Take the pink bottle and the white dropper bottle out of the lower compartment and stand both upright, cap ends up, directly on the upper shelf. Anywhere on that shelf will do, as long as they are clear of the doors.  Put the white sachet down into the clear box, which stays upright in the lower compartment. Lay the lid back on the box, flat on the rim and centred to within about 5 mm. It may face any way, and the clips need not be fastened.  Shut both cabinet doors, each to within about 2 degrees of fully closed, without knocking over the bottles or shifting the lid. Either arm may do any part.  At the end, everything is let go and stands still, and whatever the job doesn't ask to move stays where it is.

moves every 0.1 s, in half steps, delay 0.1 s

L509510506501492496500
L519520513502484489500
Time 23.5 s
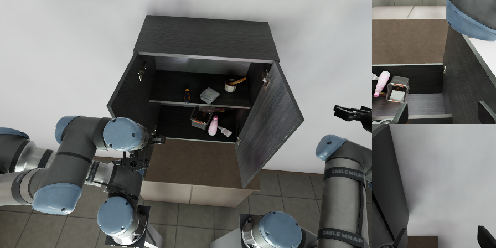C556 R645631364507554584600498493088 L464663346499588547400496506088

L540544527504468479500
L556564541505454471500
L575584553505440460500
L587600565506430452500
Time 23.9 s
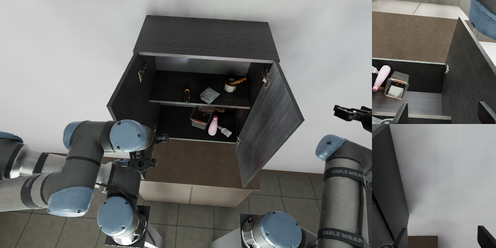C556 R645631364507554584600498493088 L468667349501588548400504494088

L592610573504424446500
L596616578504422442500
L596618580503422440500
L594618580501422441500
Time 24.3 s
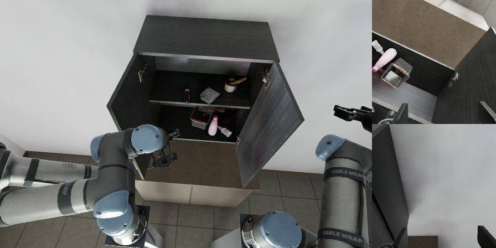C556 R645631364507554584600498493088 L480680357505586550410525465088

L592618581501424441495
L592616579499426441495
L589616577501428439492
L589614577501428439490
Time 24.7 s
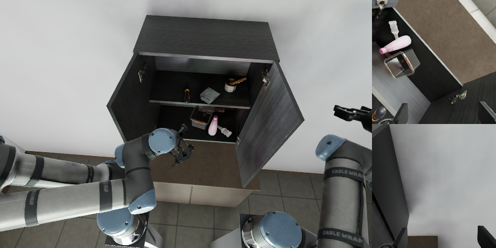C556 R645631364507554584600498493088 L492694366509584553434545440087

L589614575501430437492
L589614575501430437495
L589618577500430435494
L590620579502430433500
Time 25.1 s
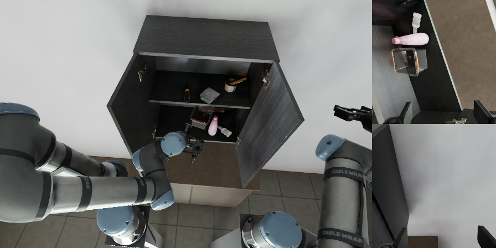C556 R645631364507554584600498493088 L503707376515581557468558425079

L594626582501428429494
L597630586503426424495
L604638593505424416493
L607646598508420409494
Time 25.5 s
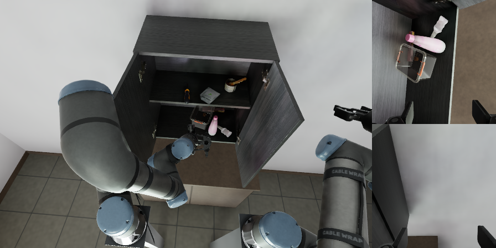C556 R645631364507554584600498493088 L515722385520575563509562422075

L610652602510420401500
L611656606512420396500
L607654609515424392500
L604652611516426389500
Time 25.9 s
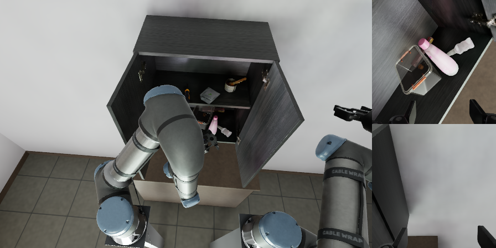C556 R645631364507554584600498493088 L529739398525563573557552436070

L591636609519432393500
L582622607520436399500
L562594594517448416500
L547572581516458430500
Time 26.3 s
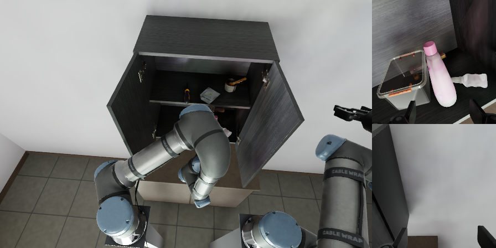C556 R645631364507554584600498493088 L542755411526546585589522461070

L528546556510472453500
L517528536507482470500
L508516519503490483500
L502508510503496491500
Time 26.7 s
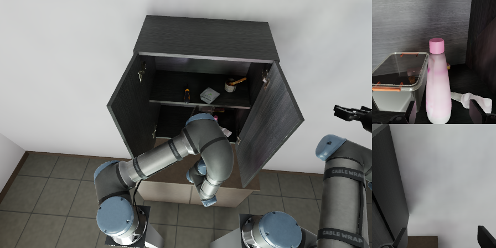C556 R645631364507554584600498493088 L547762419523536591597502474070

L499504504
L498502502
hold
hold
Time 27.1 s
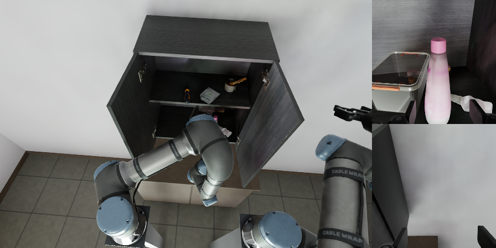C556 R645631364507554584600498493088 L547762420523534591597500475070

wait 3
L503500516
L508500533
L515500560
L519500584
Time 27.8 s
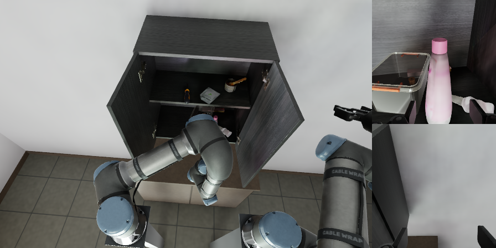C556 R645631364507554584600498493088 L547762422523534591597500475070

L521500594
L521502596
L520502588498500500491
L518502578498500500491
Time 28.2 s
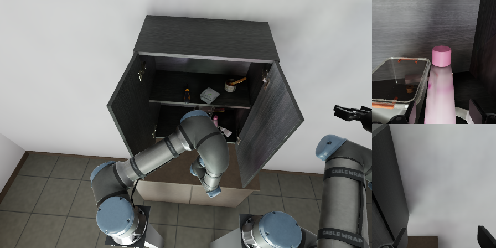C556 R645631364507554584600498493088 L549762432523534591597500475070

L514500554500500500460
L508500535500500500460
L505500517500500500460
L503500508500500500460
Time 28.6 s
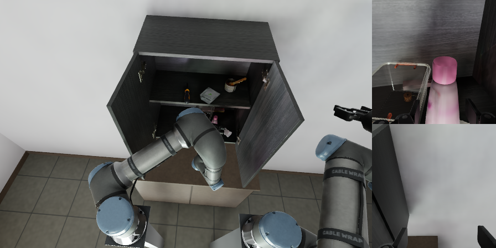C556 R645631364507554584600498493088 L551762439523534591597500476057

L503500504500500500460
L502502502500500500460
L500502500500500500460
L500502500500500500460
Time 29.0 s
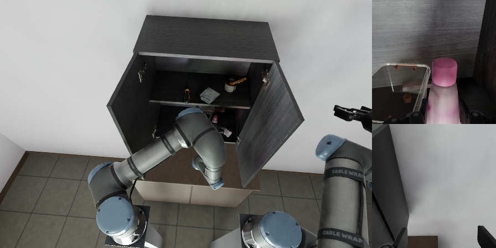C556 R645631364507554584600498493088 L551762440523534591597500476042

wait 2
L499482492
L495464485
L485428460
L477392439500498500490
L451362420500496498490
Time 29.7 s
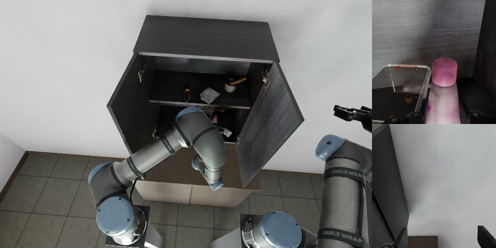C556 R645631364507554584600498493088 L550759438523535591597500476042

L426340406500494498490
L397330405500492498490
L378324408502492500490
L361322420502492500490
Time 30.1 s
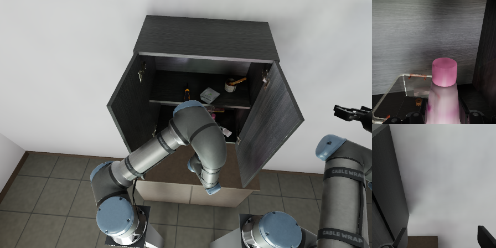C556 R645631364507554584600498493088 L543742428521535591597500478042

L353320429502492500490
L347318440502492498490
L342318447500492498490
L340318458500492498490
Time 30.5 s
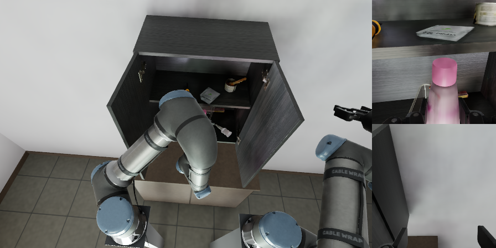C556 R645631364507554584600498493088 L526721419518535592598501481042

L337320467500492498490
L338320479500492500490
L338320491500492500490
L344322516500492500490
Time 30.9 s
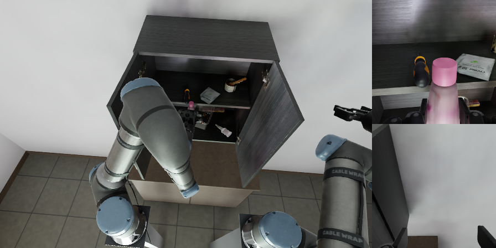C556 R645631364507554584600498493088 L507699415515535593599500484042

L352324537502492500490
L376344569502492500490
L397362592502492500490
L428398629502492500490
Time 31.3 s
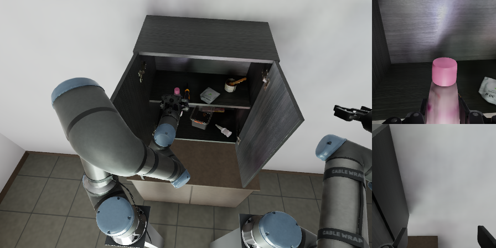C556 R645631364507554584600498493088 L490679420512535593599500487042

L451430657502492500490
L471466686504494499490
L485496708506496499490
L492510705504500499490
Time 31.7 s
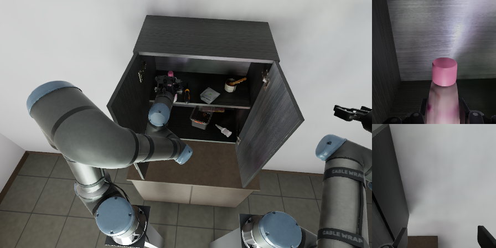C556 R645631364507554584600498493088 L483670437509534594600500491042

L497516694502504500490
L497522653500506498490
L499528616496506501490
L499532573
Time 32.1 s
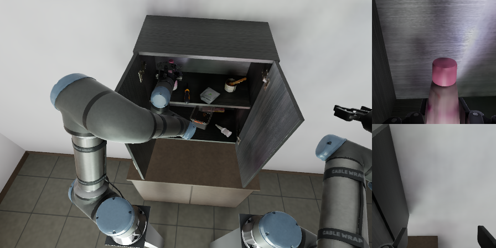C556 R645631364507554584600498493088 L483671460510533594599500490042

L500534543
L500526522
L500518510
L499508504
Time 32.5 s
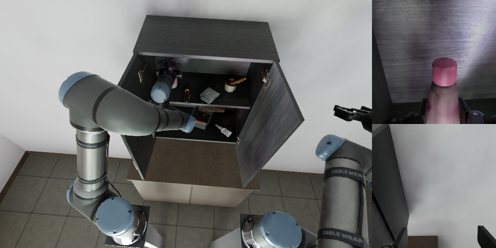C556 R645631364507554584600498493088 L483676467511535593599501488042

hold
hold
hold
hold
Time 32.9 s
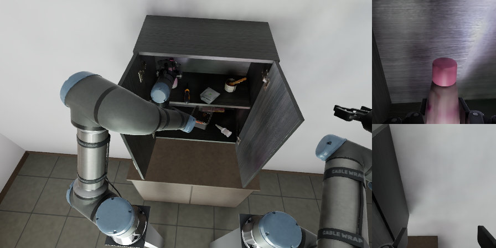C556 R645631364507554584600498493088 L483676468511535593599500488042

L500500498500500500524
L500500498500500500524
L500500498500500500524
L500500498500500500524
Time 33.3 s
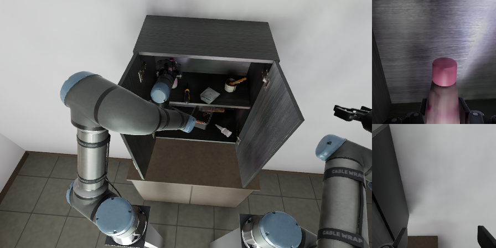C556 R645631364507554584600498493088 L483676468511535593599500488042

L500500498500500500524
L500500500500500500510
hold
hold
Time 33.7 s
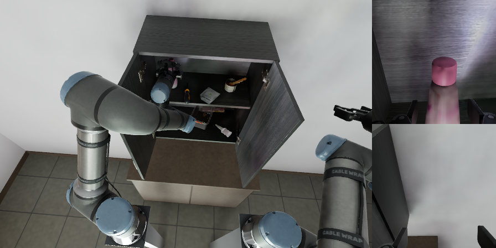C556 R645631364507554584600498493088 L483676467511535593599500488066

hold
L498492480
L494484458
L504486420498494498500
L514488388496490499500
L541512354489484498500
L563536332486480499500
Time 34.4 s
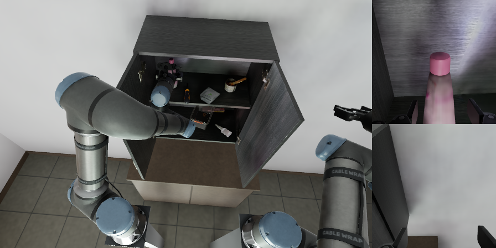C556 R645631364507554584600498493088 L483675459509536593599500490066

L587564320482478499500
L603582317482476499500
L615604327482478499496
L623618337484478501500
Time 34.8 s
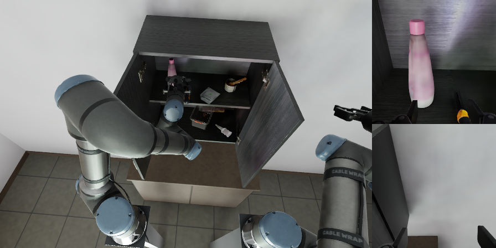C556 R645631364507554584600498493088 L493682439502543590600499499066

L631638370484482499493
L636654400484484499490
L639672438481488497491
L642686466479490498494
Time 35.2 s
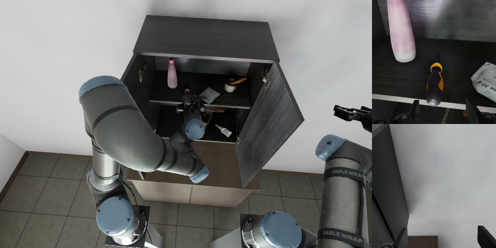C556 R645631364507554584600498493088 L509698422495550587600499507061

L645692490479492496493
L643698506477492494500
L645702516477492494494
L644704523476492492494
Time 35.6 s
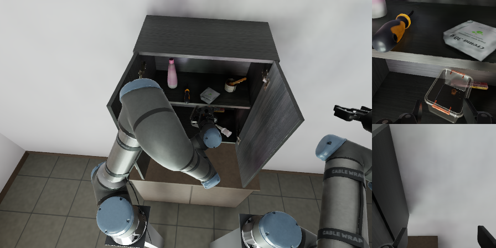C556 R645631364507554584600498493088 L526721420492557582599498511055

L643704527474492492495
L644704531472492491500
L643702539466492490500
L643700547459492487500
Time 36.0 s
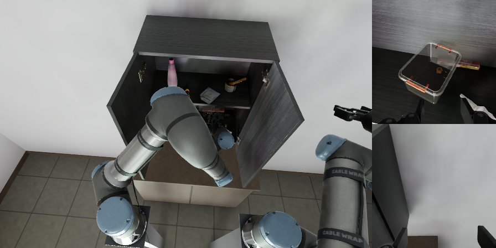C556 R645631364507554584600498493088 L544745423492566575599496514050

L629690562448490485500
L619678574440488482500
L591648573442488484500
L567620569447490487500
